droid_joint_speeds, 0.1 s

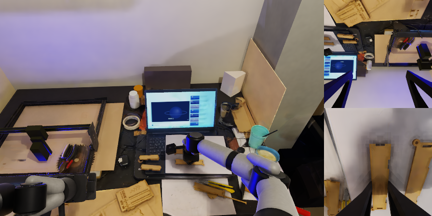R joints -52 23 -65 -73 -11 42 -63, 513 -123 52, 0 0 -100, 100 -7 0, 24. L joints 50 77 110 -142 18 -67 -89, 279 253 332, 54 1 -84, -2 100 0, 89. Camera -14 6 926, 71 -1 -70, -3 -100 -2

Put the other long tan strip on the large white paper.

[0.00, 0.00, 0.01, 0.00, 0.00, 0.00, -0.01, 1.00, 0.00, 0.00, 0.00, 0.00, 0.00, 0.00, 0.00, 0.01]
